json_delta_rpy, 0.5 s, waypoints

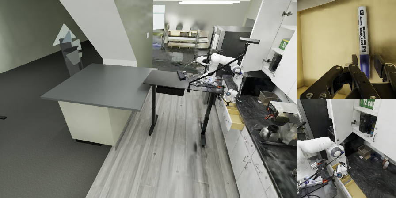R 385 74 -123, 27 45 -85, 2 -89 -46, 33. Camera -323 -2318 1355, -24 81 -54, 96 28 0

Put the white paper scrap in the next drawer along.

{"arm": {"position": {"x": -6.4, "y": 5.1, "z": 200.5}, "rotation": {"roll": 2.7, "pitch": 6.6, "yaw": 6.7}, "grip": 0.37}}
